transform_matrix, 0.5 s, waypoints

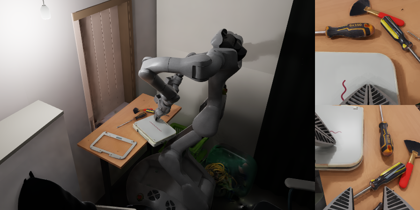R 399 -217 93, 35 40 -84, 84 -53 9, 45. L 394 -71 54, 43 -27 -86, -53 -85 0, 0. Camera -235 1462 1308, 31 -77 -56, -93 -37 0
right matrix: 0.412 0.841 0.351 0.399 0.744 -0.532 0.404 -0.217 0.527 0.095 -0.845 0.093; gripper: 0.045
left matrix: 0.734 -0.527 0.428 0.394 -0.454 -0.850 -0.268 -0.071 0.505 0.002 -0.863 0.054; gripper: 0.000

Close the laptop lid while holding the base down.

right matrix: 0.415 0.842 0.345 0.399 0.740 -0.533 0.410 -0.216 0.529 0.085 -0.844 0.093; gripper: 0.046
left matrix: 0.735 -0.532 0.420 0.393 -0.460 -0.847 -0.267 -0.070 0.498 0.003 -0.867 0.062
